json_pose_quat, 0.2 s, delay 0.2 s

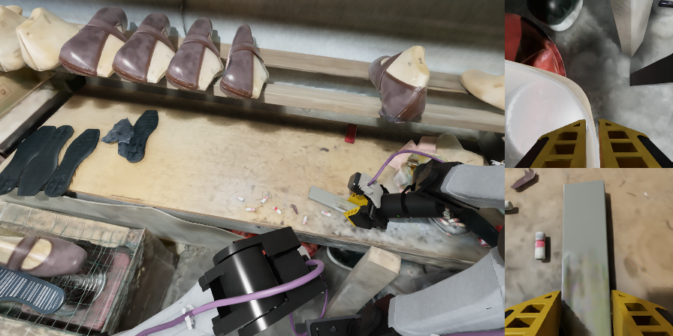R 272 -296 12, 34 54 -77, 84 -55 -2, 36. L 130 -166 -213, 9 -48 -87, -100 -2 -9, 6. Camera 52 8 543, 56 -9 -82, -9 -99 4
{"right": {"position": [0.272, -0.296, 0.012], "rotation": [0.169, -0.829, -0.444, -0.295], "gripper": 0.036}, "left": {"position": [0.130, -0.166, -0.213], "rotation": [0.143, 0.683, -0.686, 0.207], "gripper": 0.006}}

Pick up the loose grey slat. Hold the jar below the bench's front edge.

{"right": {"position": [0.276, -0.299, 0.003], "rotation": [0.151, -0.834, -0.445, -0.289], "gripper": 0.000}, "left": {"position": [0.138, -0.176, -0.205], "rotation": [0.139, 0.687, -0.674, 0.233], "gripper": 0.000}}
